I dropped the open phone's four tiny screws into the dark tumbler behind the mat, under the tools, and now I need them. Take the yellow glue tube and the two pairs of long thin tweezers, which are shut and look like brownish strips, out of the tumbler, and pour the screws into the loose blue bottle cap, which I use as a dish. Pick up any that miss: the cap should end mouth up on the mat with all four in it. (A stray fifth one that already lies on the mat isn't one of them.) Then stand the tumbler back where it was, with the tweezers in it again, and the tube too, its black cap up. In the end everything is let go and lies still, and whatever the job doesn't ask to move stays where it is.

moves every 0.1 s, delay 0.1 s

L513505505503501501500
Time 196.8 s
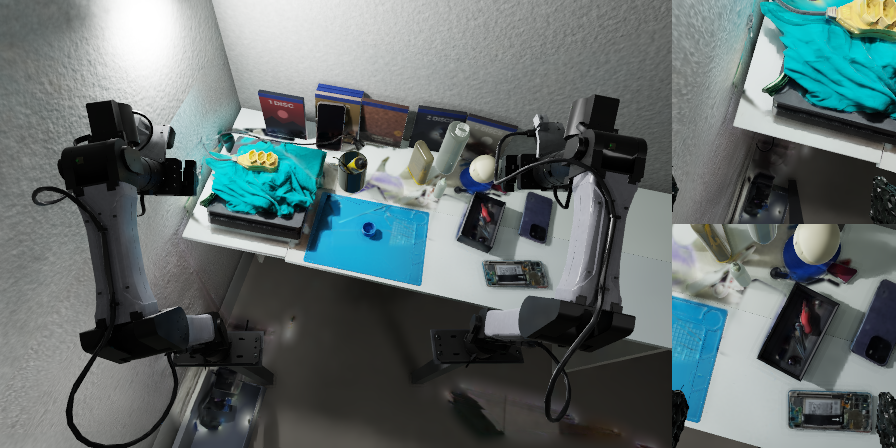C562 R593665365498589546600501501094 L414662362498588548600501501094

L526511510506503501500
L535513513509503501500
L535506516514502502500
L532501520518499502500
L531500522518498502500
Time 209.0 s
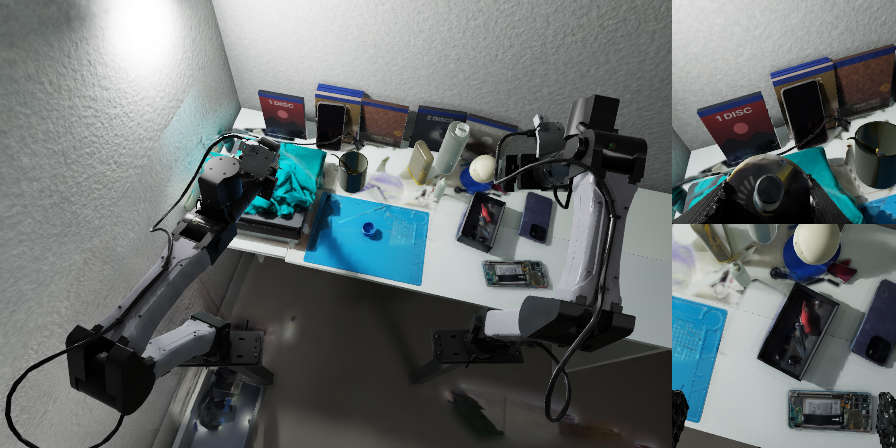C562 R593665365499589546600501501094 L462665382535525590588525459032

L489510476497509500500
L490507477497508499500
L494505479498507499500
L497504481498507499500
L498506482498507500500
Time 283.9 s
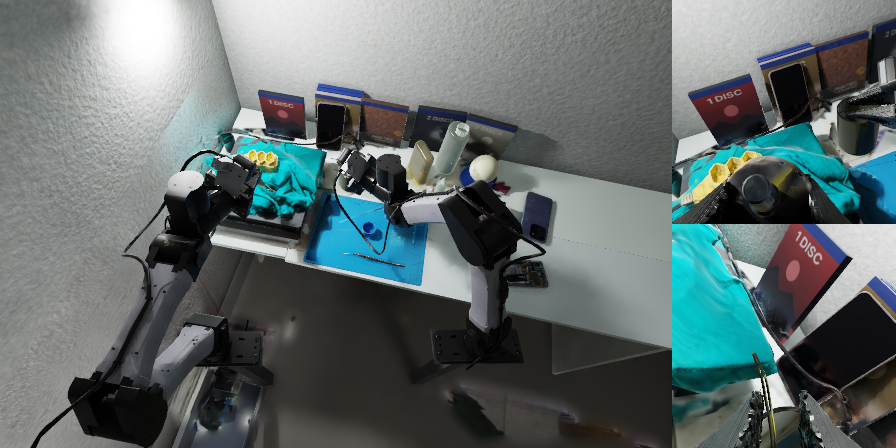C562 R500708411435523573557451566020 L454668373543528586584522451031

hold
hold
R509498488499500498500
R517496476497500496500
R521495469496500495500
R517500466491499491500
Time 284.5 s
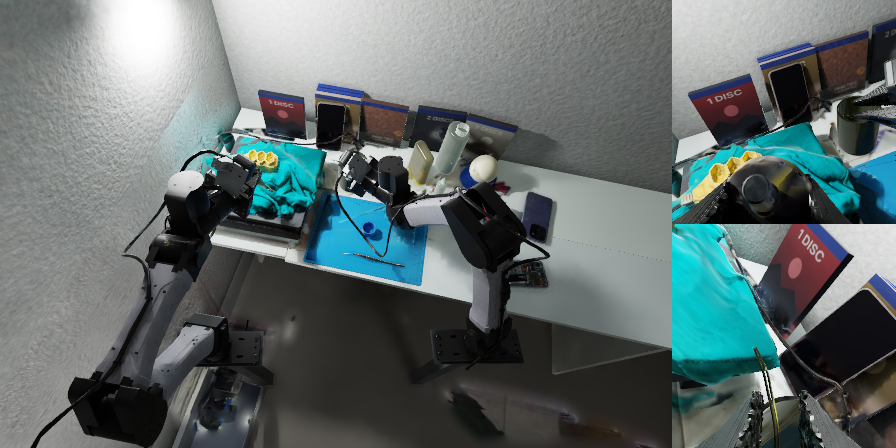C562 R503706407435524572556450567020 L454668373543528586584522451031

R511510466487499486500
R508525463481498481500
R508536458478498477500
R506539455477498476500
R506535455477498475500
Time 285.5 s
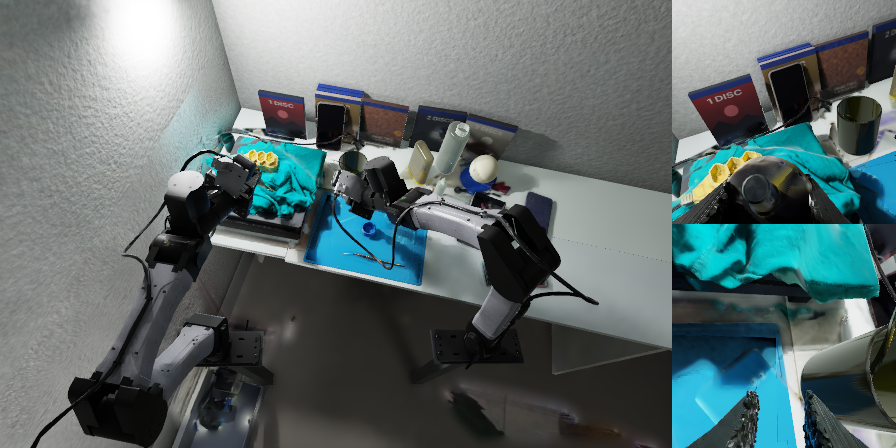C562 R503713385450570551534462586025 L454668373543528586584522451031

R516526452478499475500
R517528452478499474500
R517531452477499474500
R518536451476500472500
R521539449475500471500
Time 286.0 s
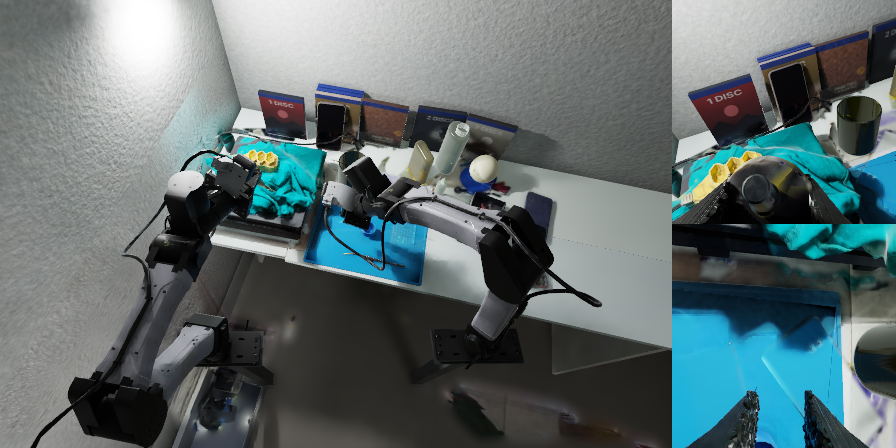C562 R502716373465587534523473593025 L454668373543528586584522451031

R522535450476500472500
R523530454478501474500
R523526458481501477500
R523521466485501481500
R522519469487501482500
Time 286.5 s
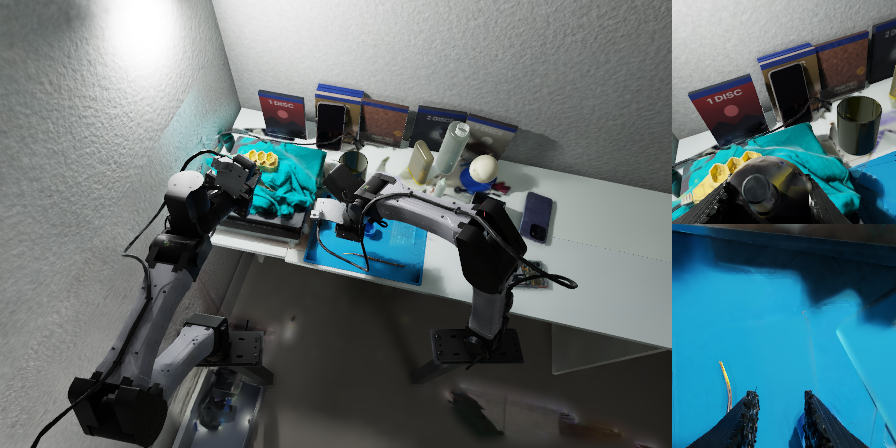C562 R502722363481597516518487598025 L454668373543528586584522451031

R521516472488501483500
R518516473489501484500
R518516472489500484500
R519516472489500484500
R519515473489500484500
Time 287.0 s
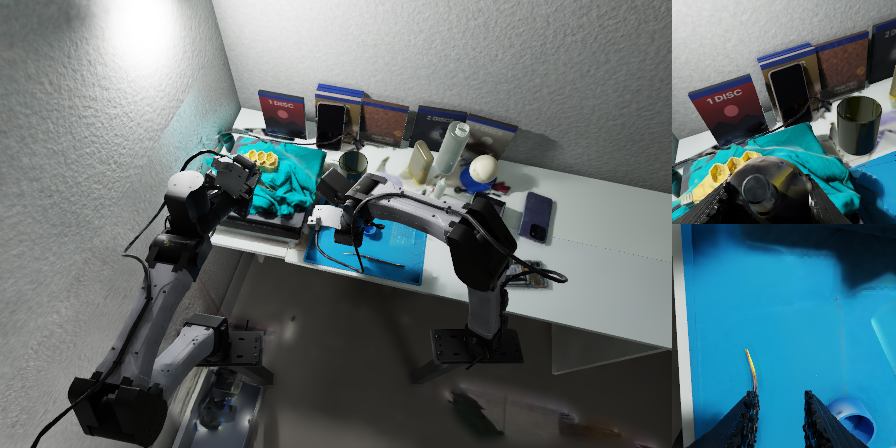C562 R503724359488599510517492598025 L454668373543528586584522451031

R519514474489500485500
R518512477491501486500
R518511479492501488500
R518510480493501489500
R518510481493500489500
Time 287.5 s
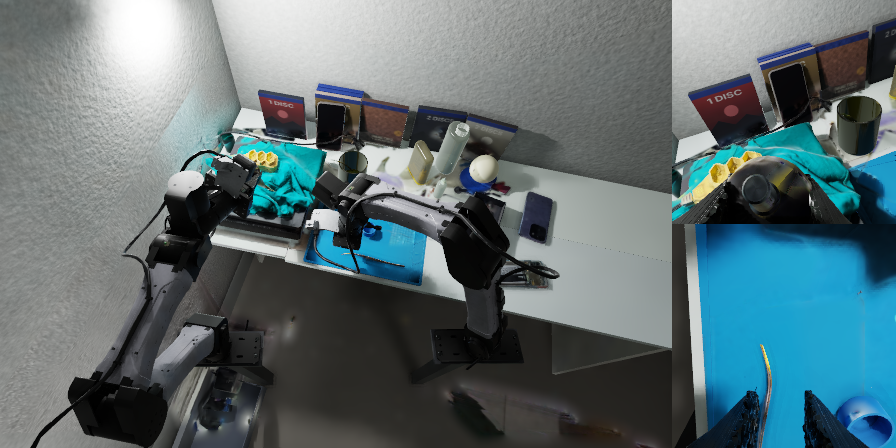C562 R503725357492599506516495599025 L454668373543528586584522451031

R518509482493500489500
R518509482493500489500
R516508483494500490500
R513506487495500492500
R510503492497501495500
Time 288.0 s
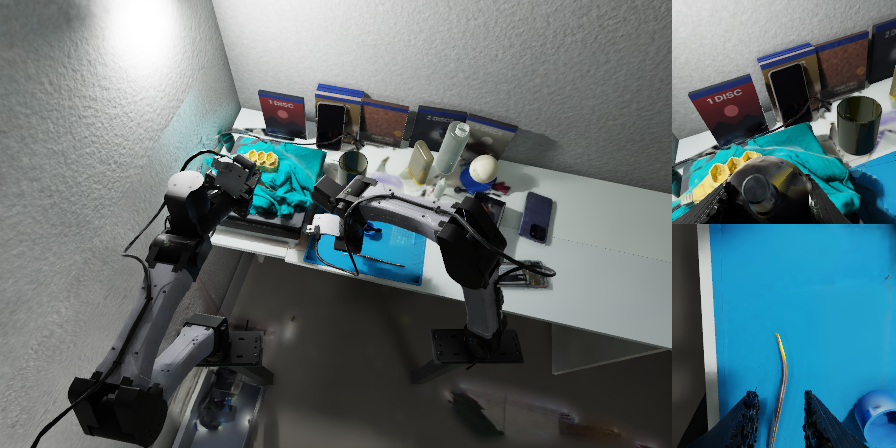C562 R505727354497600502516498599025 L454668373543528586584522451031

R507501496498501497500
R504501499
R502501500
hold
hold
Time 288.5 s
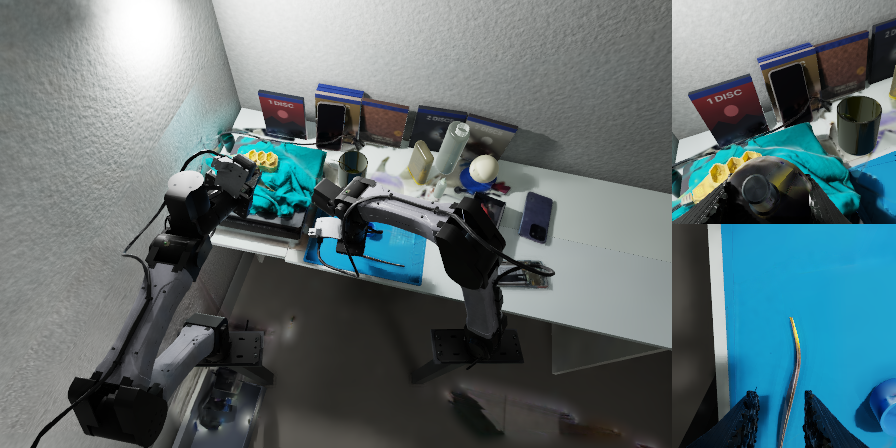C562 R507728352501600500516500599025 L454668373543528586584522451031

hold
R500510504500498500500
R500518507500496500500
R500521508500496500500
R498522507501495501500
R499519508502496502500
R499517508502497502500
R498513508502498502500
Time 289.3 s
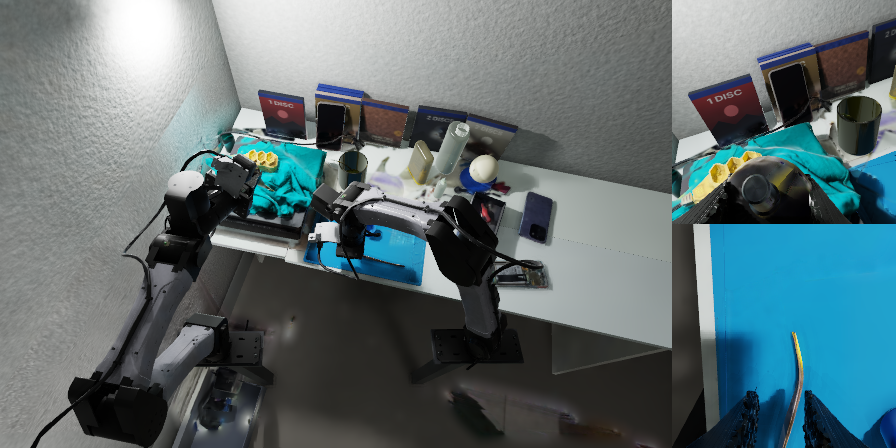C562 R507734352503600499513501599025 L454668373543528586584522451031

R498512507502498502500
R499513506501498502500
R500514506
R501512506
R501511505
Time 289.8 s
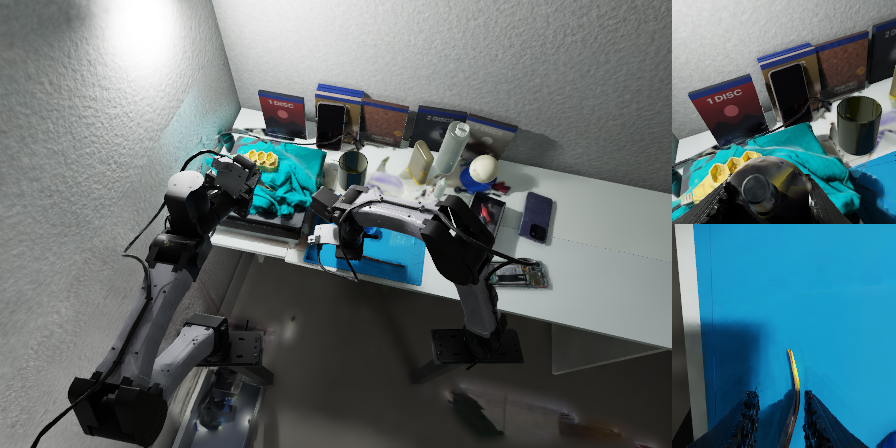C562 R507737353503600499512501599025 L454668373543528586584522451031

R501510505
R500509504501499502495
R500507504501499502495
R500506504501499502494
R500505504501499502494
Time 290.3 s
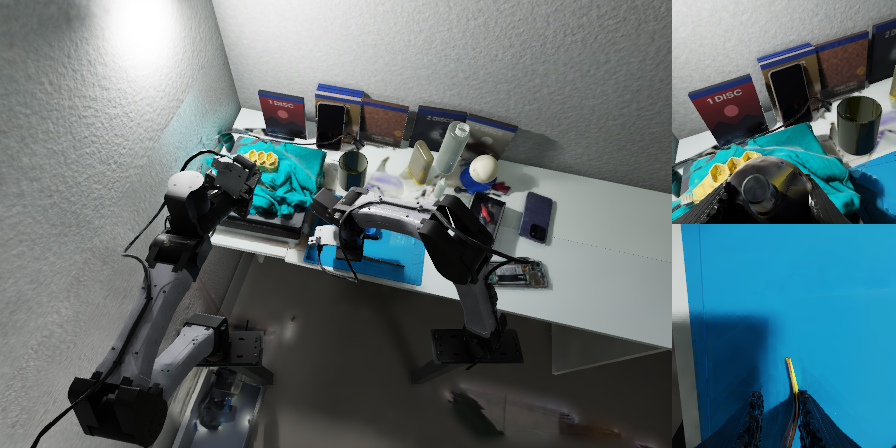C562 R507739353502600500512500599019 L454668373543528586584522451031

R501505504501499501494
R501505504501499501494
R501503504500499501495
R501503503500499501495
R501503502500500501495
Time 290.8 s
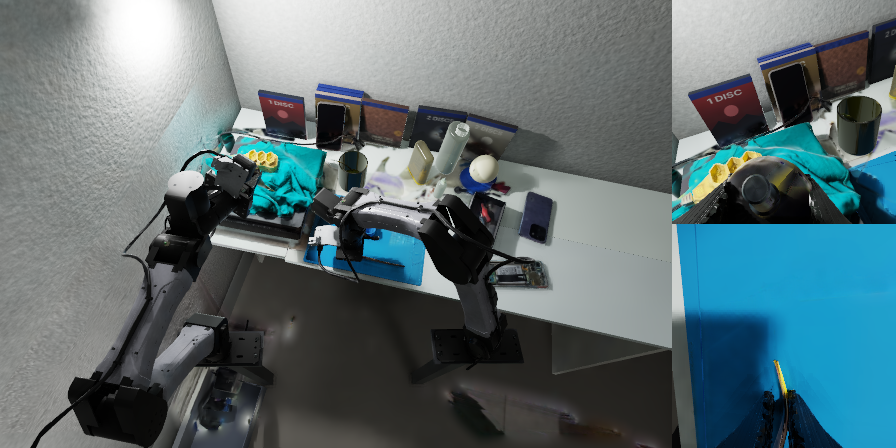C562 R507739354501600500511500599007 L454668373543528586584522451031

R501503501500500500495
R502503500
R502503501
R502503501
R502503501
R502503501500501499507
R502503501
R502503501
R502503500
R502503500
R502503500
R502503501
R502503500
R501487500500500500500
R501470500
R498456505505501506500
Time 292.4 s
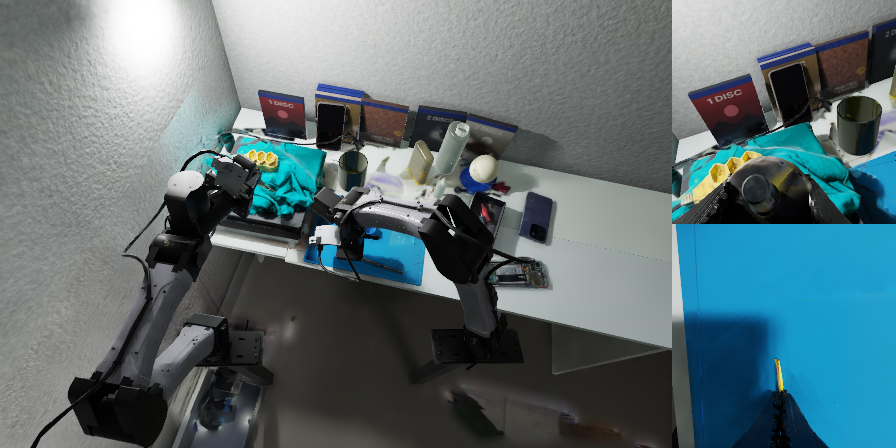C562 R507739354501600499511501599003 L454668373543528586584522451031

R496442509509502510500
R494437513514503516500
R494437515517504519500
R495445515518505520500
R492451518519505521500
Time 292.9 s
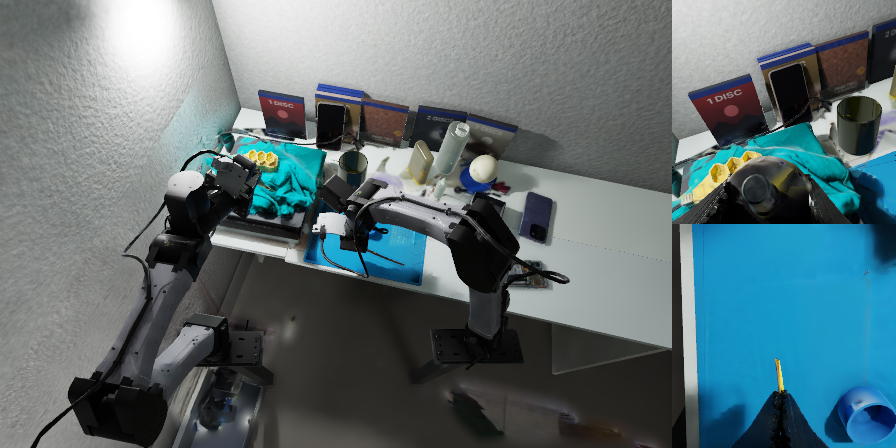C562 R508724357489599512514490598003 L454668373543528586584522451031

R488451521520506522500
R486447523521506524500
R484444525522506525500
R484442525522506526500
R484441525522507526500
